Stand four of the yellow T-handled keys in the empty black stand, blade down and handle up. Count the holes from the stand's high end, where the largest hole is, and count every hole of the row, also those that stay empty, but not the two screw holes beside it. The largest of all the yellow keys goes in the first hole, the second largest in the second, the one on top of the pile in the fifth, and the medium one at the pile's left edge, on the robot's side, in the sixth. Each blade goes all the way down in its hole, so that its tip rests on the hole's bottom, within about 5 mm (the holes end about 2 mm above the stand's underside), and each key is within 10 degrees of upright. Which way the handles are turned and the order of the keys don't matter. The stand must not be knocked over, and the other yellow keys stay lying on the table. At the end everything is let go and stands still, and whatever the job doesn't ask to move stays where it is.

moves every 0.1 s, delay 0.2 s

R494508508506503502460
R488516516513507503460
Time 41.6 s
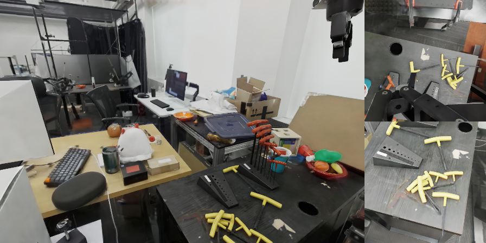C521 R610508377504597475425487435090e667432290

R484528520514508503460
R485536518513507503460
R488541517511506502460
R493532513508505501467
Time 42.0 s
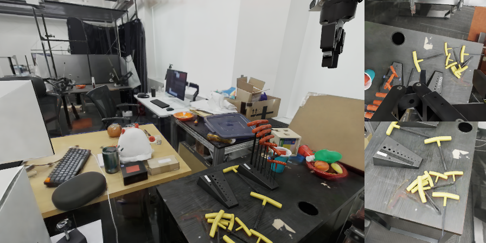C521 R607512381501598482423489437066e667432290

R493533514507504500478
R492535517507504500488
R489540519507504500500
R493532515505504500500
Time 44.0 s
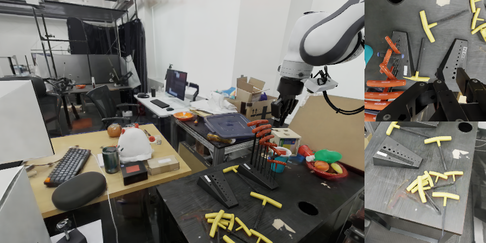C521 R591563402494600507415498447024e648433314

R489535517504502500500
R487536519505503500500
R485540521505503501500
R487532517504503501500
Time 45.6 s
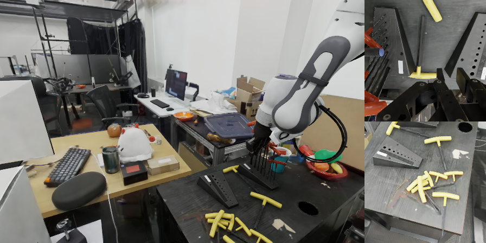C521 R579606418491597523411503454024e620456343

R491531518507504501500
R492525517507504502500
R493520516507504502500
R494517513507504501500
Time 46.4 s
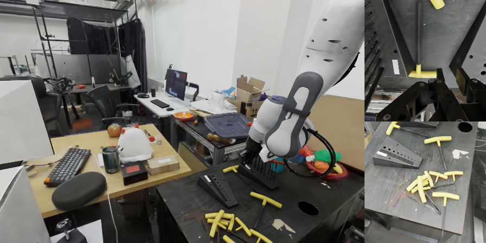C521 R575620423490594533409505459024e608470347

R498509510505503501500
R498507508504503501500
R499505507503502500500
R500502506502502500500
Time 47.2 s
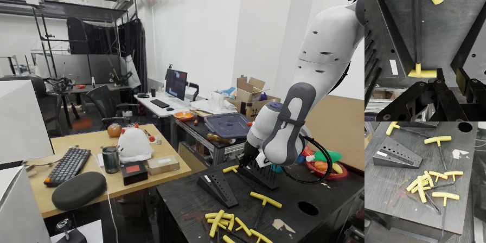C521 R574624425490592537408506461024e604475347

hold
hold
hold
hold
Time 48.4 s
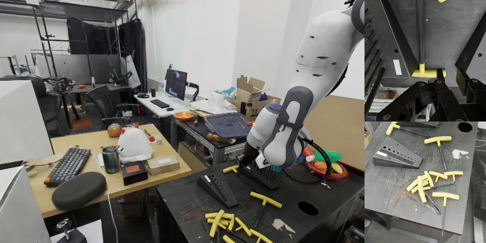C521 R576626427492592539407508463024e602479348

R514546518503500495500
R509534514502500496500
R506530514
R504525512
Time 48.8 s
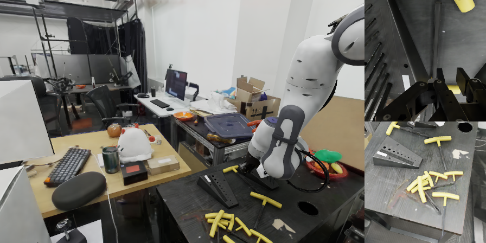C521 R582639430497591540408513464024e599490350

R505523512
R505520511
R505519510
R503517508
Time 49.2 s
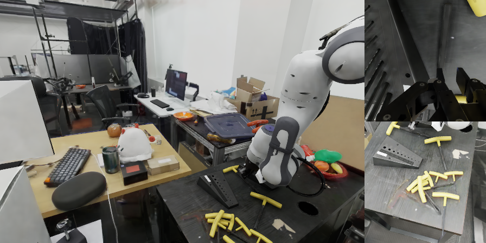C521 R583646433499591541408515464024e597497352

R502515506
R500512504
R499512503
R499512503
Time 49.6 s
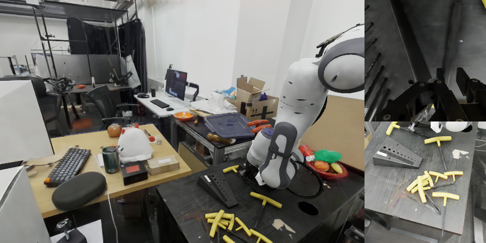C521 R585650435499591542408516464024e598502353

R499511502
R500510502
R500509501
R499507501
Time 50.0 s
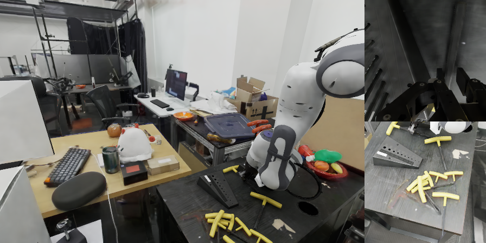C521 R585652436499591542408516464024e598504354

R499505500
R499504499
R499504499
R499504499
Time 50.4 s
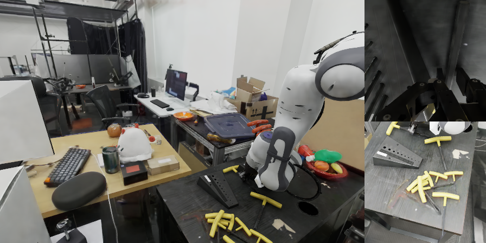C521 R585654437499591543408517463024e598506354

R499503499
R499502499
hold
R500501498
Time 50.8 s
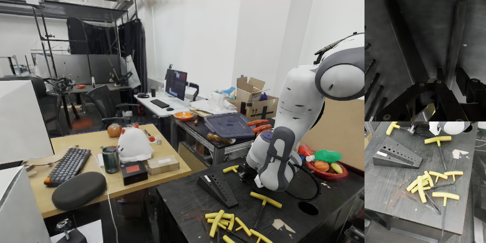C521 R585654437499591542408515464024e599506355

R500501497
R500501497
R500501497
R500501497500499499477
R500501497500499499477
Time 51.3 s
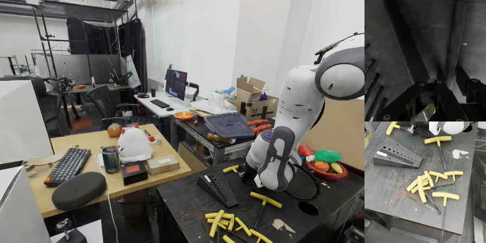C521 R585654437498591542407514465024e599506355

R500501498500499499481
R502500499500499499490
R502500499500500499490
R502500499500500499490
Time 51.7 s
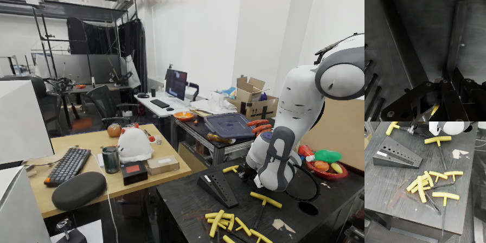C521 R584654437498591542408514464011e599506355

R502500499
R502500499
R502500499
R502500499
R501493499
R499486498
R493472496
R487458494
R474446488
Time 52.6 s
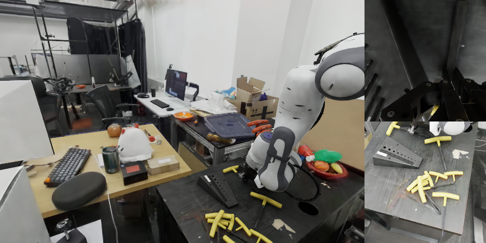C521 R584654436498591542408515464011e599506355

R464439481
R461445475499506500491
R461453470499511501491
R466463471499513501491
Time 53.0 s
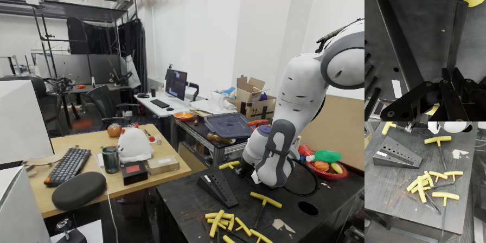C521 R576645433498591542409516461011e595498349

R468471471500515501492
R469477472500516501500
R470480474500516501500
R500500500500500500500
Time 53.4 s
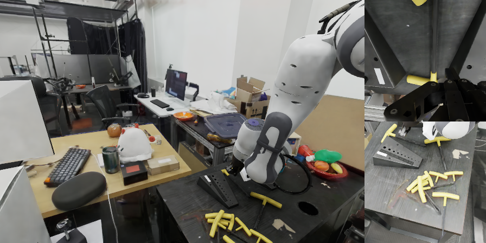C521 R564636424502591542406516469001e588491336

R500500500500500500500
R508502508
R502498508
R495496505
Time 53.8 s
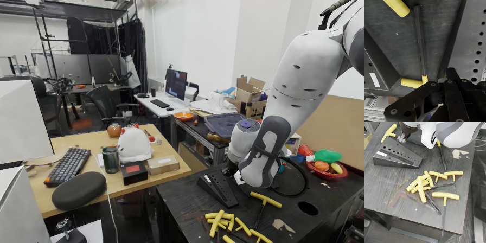C521 R561635419505591542406518473001e584491328

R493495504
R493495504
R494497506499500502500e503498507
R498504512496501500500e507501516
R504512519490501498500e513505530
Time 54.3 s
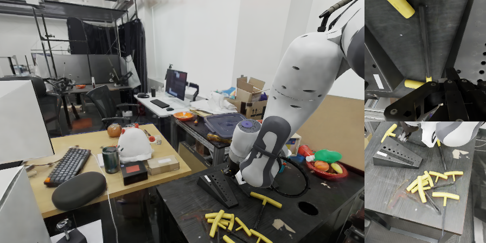C521 R563636420506591542405518473001e584491329

R510521526483501497500e521510545
R511525533477501498500e529515556
R510524536473500501500e535519562
R505519535472499504500e539522561
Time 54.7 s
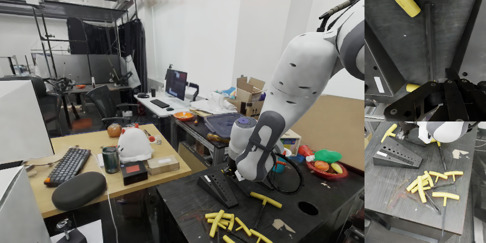C521 R565639423509594533406519472001e588492336

R500513531474498508500e539522554
R496508525478498509500e534521544
R492506516484498509500e525519530
R489506508490499506500e513515517
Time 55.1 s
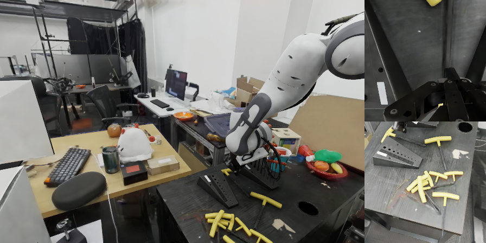C521 R571642432508599511406511467001e597495350

R488507500494500504500
R488507496496500502500
R489506495497500502500
R492504497497501501500
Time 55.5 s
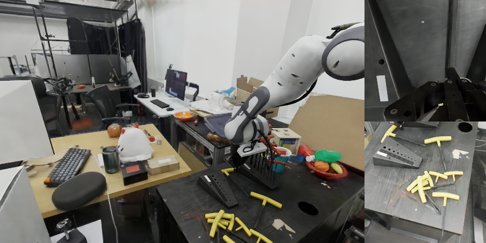C521 R571643437502600500406502465001e604497358

R496502499
hold
hold
R502500501
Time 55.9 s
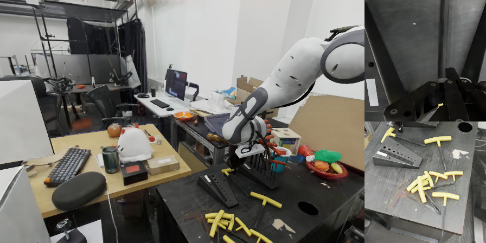C521 R568644436501600497406500465001e603499358

R503499501
R503499501
R502499501
hold
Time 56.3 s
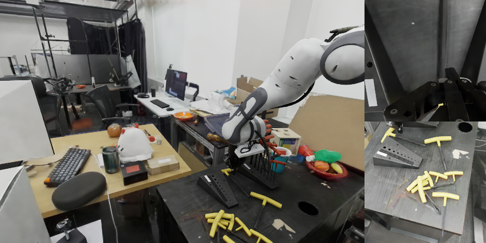C521 R568644436500600497406499465001e603500358

hold
hold
hold
R501506500500500500524
R502513500500500500524
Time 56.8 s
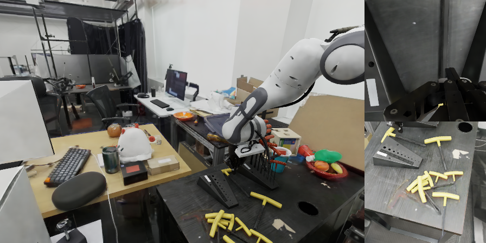C521 R568644436500600497406499465001e603500358

R502520501500500500521
R501523501501500500511
R500520502
R498518503
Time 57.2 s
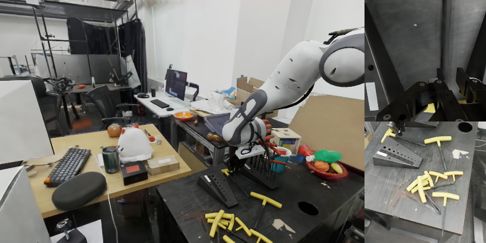C521 R569647436501600496406500465024e603501358

R497515505
R496514505
R497511505
R497511505
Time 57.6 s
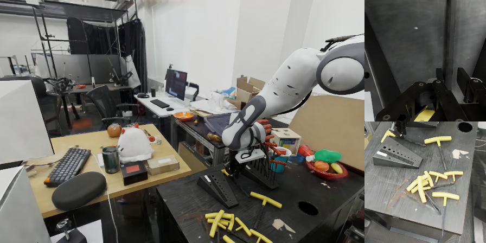C521 R570651435502600496406500465025e603505359

R496511505
R496509505
R496509504
R496508503
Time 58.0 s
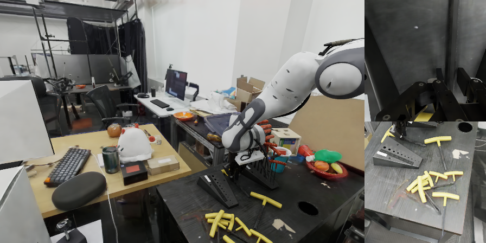C521 R570654435502600496406501465025e603508359

R497506503
R497505503
R497504504
R496503504
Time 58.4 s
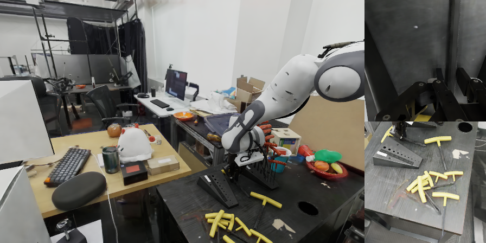C521 R570655435502600496407501464025e603509359

R496503503
R496503503
R497503501
R498502501
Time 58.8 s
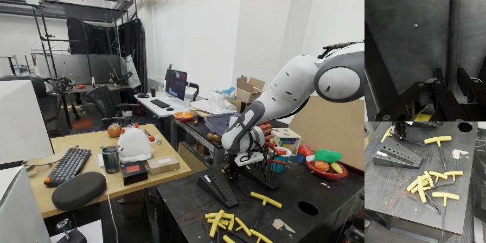C521 R570656436502600496406500465025e603510359

R499502500
hold
R500502499
R500502498
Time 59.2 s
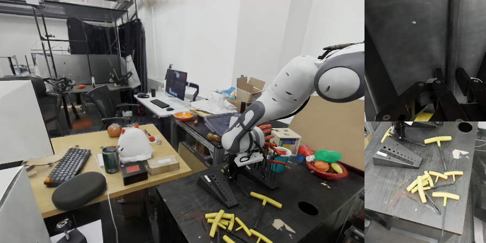C521 R569656437501600497406500465025e604510360

R500502498
R500502498500500500476
R500502498500500500476
R502502498499500500479
R505502499499500499489
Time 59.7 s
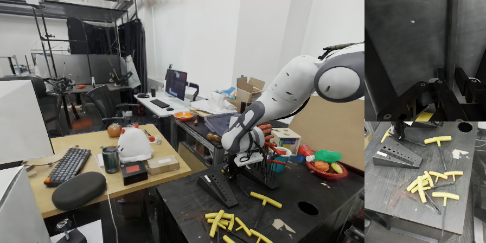C521 R569656437500600497406499465022e604510360

R505502499499500499490
R505502499499500499490
R505502499
R505502499
R505502499
R505502499
R504496500
R502490500
R499479500
R495468500
R491455499
R488445495
R480442482498500498490
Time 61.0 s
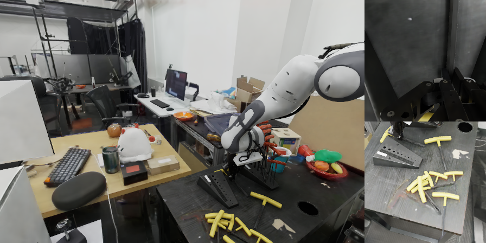C521 R568655437499600498406499465011e604510360

R474442470498500497490
R472450461497505496490
R474458456497510495490
R482466460497512495490
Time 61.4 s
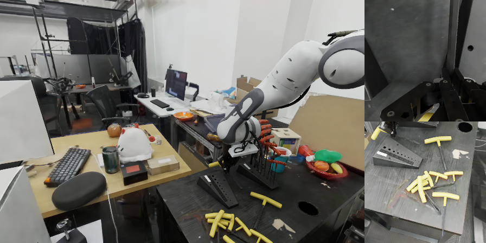C521 R560644438496600499406496465011e602502358

R484472460498513495490
R484475461498514496490
R486476464498514497490
R483478462498514497490
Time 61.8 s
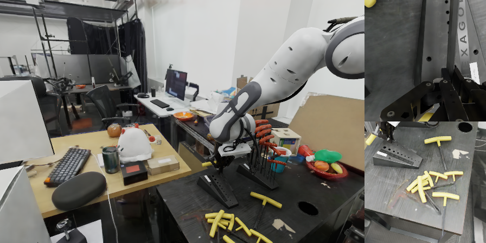C521 R547637426497600499403497476011e596495350

R482479462498514497490
R484480465499513497490
R482482463499513497490
R481484462499514497490
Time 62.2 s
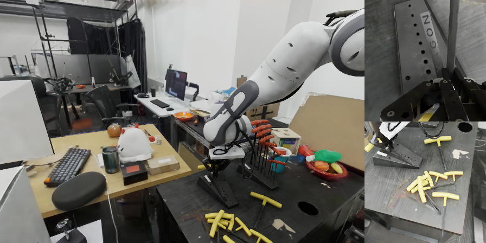C521 R539635417498600498401497489011e592493344

R483486465499513498490
R482489464499514498490
R481493465499515498490
R484494469500515498490
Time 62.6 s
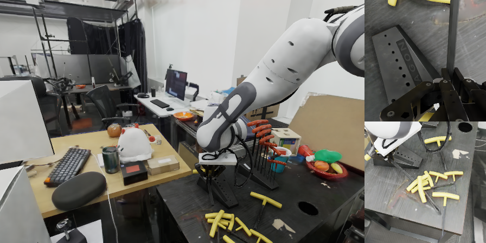C521 R531635406498600497400498502011e588493338

R483502470500516498490
R483509471501517497490
R484511476501516497490
R486520483502515498490
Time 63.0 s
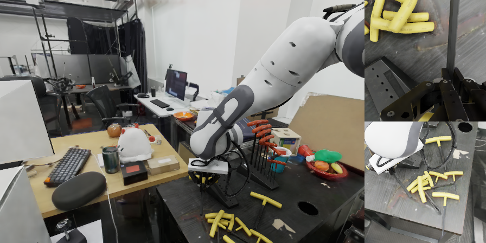C521 R525636397497600496401498515011e586493333

R487523490502513499490
R490525496503511499490
R492518501502508499490
R493515503502505499490
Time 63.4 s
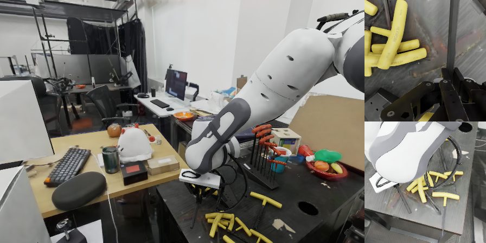C521 R521644388498600496405500532011e582499329

R493510504502503500490
R494508505
R495505505
R495503505
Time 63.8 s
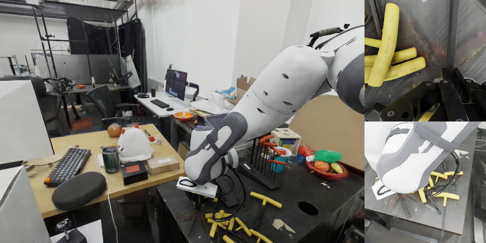C521 R520651387498600497407500537011e581505329

R495502504
R495502504
R496500504
R496500505
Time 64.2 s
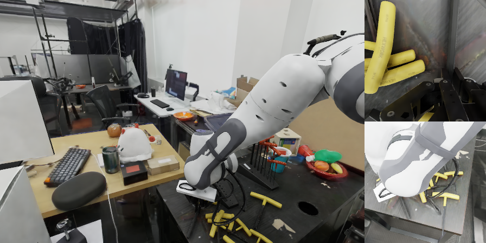C521 R520655388498600497407500537011e581508329

R496500504
R497500504
R497500503
R498500503
